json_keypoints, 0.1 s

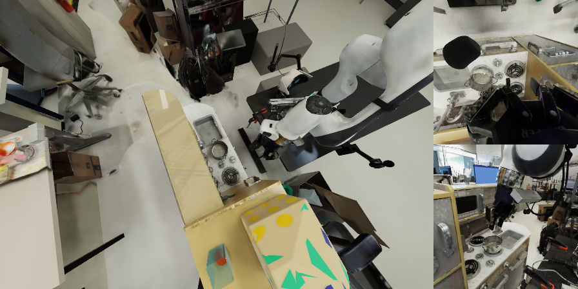R 509 150 365, 23 11 -97, 0 99 11, 44. Camera 761 194 986, -9 -26 -96, -93 36 -1
{"arm": {"points": [481.2, 136.8, 480.7, 509.4, 118.2, 361.2, 509.3, 181.4, 368.3]}}

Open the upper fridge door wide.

{"arm": {"points": [457.7, 184.1, 515.7, 494.0, 164.7, 398.6, 489.5, 228.1, 404.1]}}
